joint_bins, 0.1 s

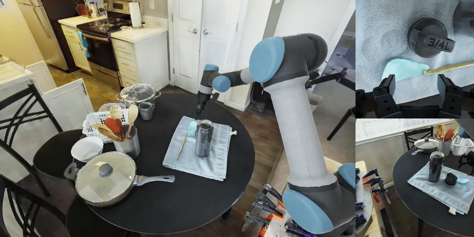R joints -211 -46 83 -120 -75 -231, 679 -181 128, 3 28 -96, -32 91 26, 56. Camera 200 549 826, 51 -58 -64, -76 -65 -1

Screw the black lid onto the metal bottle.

130 125 133 124 124 109 168
